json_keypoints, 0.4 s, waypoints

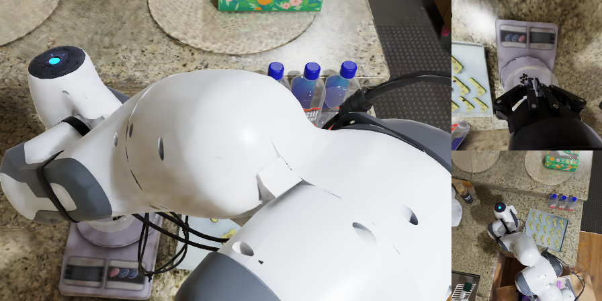R 572 196 52, -1 -1 -100, 42 91 -1, 13. Camera 90 180 812, 55 -24 -80, -37 -93 2
{"arm": {"points": [573.1, 196.8, 172.3, 565.2, 180.8, 52.5, 578.7, 210.4, 52.1]}}

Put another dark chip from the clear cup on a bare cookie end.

{"arm": {"points": [573.5, 197.8, 166.9, 565.4, 181.7, 47.2, 579.0, 211.5, 46.7]}}
